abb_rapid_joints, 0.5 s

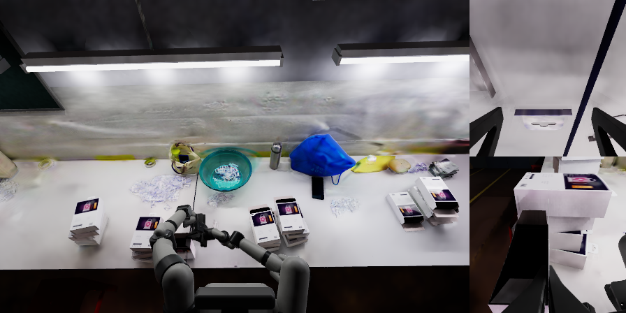R joints -11 13 -56 -92 8 3 -36, 342 245 179, -3 98 -20, 100 3 0, 2. L joints -46 25 -66 -45 -89 -40 -16, 485 247 18, 19 2 -98, -6 100 1, 79. Camera -90 -18 1289, 65 2 -76, 0 -100 -3
T_ROB_R: MoveAbsJ [-11.0,12.9,-55.5,-92.4,7.6,2.6,-36.4], vmax, fine, tool0;
T_ROB_R: g_MoveTo 1.9;
T_ROB_L: MoveAbsJ [-46.3,25.2,-66.0,-45.1,-89.2,-39.7,-16.3], vmax, fine, tool0;
T_ROB_L: g_MoveTo 78.5;

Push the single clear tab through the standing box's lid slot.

T_ROB_R: MoveAbsJ [-11.3,13.1,-55.8,-92.4,7.5,3.2,-36.4], vmax, fine, tool0;
T_ROB_R: g_MoveTo 0.0;
T_ROB_L: MoveAbsJ [-46.0,25.1,-66.1,-45.1,-89.5,-39.3,-15.9], vmax, fine, tool0;
T_ROB_L: g_MoveTo 79.1;
